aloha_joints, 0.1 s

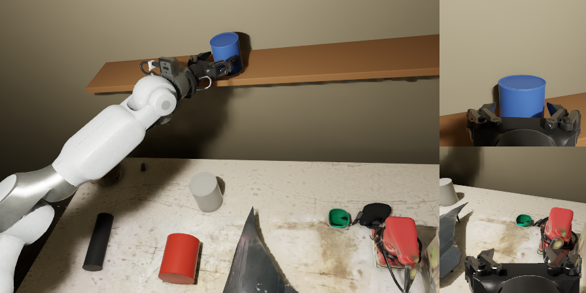R joints 85 -70 -92 122 8 -40 -69, 346 -413 188, 76 31 -57, 36 -93 -2, 89. L joints -27 -72 47 -56 -81 20 -18, 875 3 482, 93 -33 -17, -34 -94 0, 89. Camera 157 -210 894, 64 27 -72, 18 -96 -20
[-0.468, -1.263, 0.819, -0.975, -1.410, 0.352, -0.318, 0.99, 1.482, -1.215, -1.611, 2.135, 0.142, -0.705, -1.208, 1.00]

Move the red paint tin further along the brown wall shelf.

[-0.460, -1.225, 0.810, -1.048, -1.424, 0.363, -0.351, 1.00, 1.346, -1.066, -1.683, 2.178, 0.440, -0.724, -0.892, 1.00]
